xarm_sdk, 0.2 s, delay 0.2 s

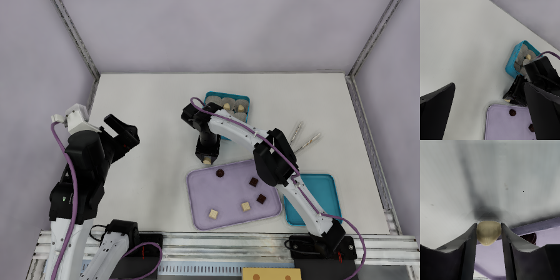R 304 63 21, 5 -1 -100, -18 -98 0, 29. L 231 290 311, 92 10 -37, 27 -85 46, 86. Camera -160 18 965, 50 3 -86, 2 -100 -3
right.set_servo_cartesian([303.6, 63.1, 20.9, 179.9, -2.8, -10.1])
right.set_gripper_position(285)
left.set_servo_cartesian([231.3, 289.7, 311.3, 129.2, -54.0, 62.6])
left.set_gripper_position(850)

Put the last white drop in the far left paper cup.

right.set_servo_cartesian([342.5, 61.2, 111.6, 186.6, -13.4, -5.4])
right.set_gripper_position(45)
left.set_servo_cartesian([231.3, 289.7, 311.6, 129.1, -54.0, 62.6])
